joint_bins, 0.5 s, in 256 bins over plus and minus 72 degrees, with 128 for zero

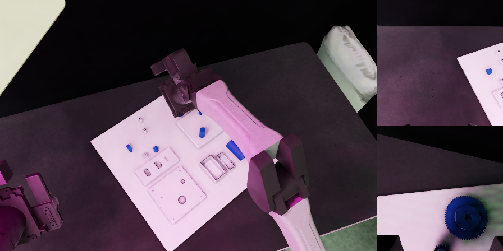R joints 14 147 135 -47 0 0, 566 -108 33, 51 13 -85, 24 -97 0, 33. L joints 0 72 71 -41 1 -1, 336 244 220, 75 -2 -67, -1 -100 2, 73. Camera 144 8 757, 45 -15 -88, -31 -95 0

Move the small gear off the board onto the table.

128 127 127 129 128 128 114 128 128 128 128 128 128 252
